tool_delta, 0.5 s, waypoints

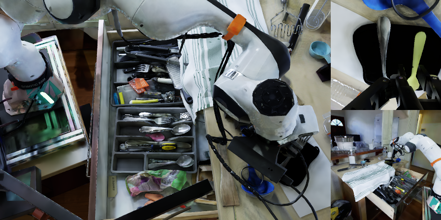R 307 738 264, 35 94 6, -69 21 69, 26. Camera 808, 0 89 46, 100 0 0

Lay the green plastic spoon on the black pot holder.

R514546376495499502499
